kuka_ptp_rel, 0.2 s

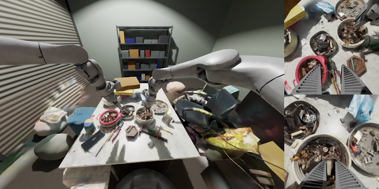R joints 51 -12 -124 -65 129 -49 -18, 632 -21 117, 27 11 -96, 56 -82 7, 20. L joints -77 64 126 -118 -116 60 22, 525 212 252, 36 -12 -93, -62 -77 -14, 54. Base. Camera 47 26 665, 84 0 -54, 0 -100 0

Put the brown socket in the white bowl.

R: PTP_REL {A1 -0.34, A2 0.12, A3 0.04, A4 0.17, A5 0.02, A6 0.24, A7 0.06}
R: GRIP(15.1)
L: GRIP(55.0)
